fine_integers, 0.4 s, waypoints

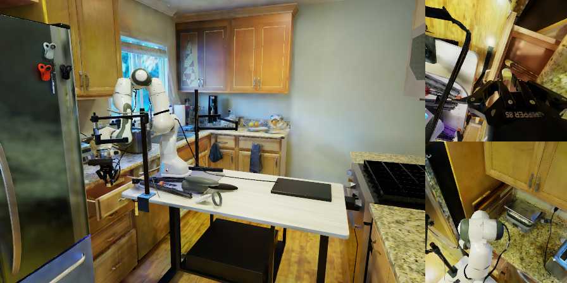R 233 307 -13, -7 -3 -100, 95 29 -7, 25. Camera -934 1558 578, 36 -91 -20, -93 -37 0
23299,30719,-1262,-18441,-24970,957,2470

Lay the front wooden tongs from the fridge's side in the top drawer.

25191,26569,-5010,-11391,-28737,-871,8
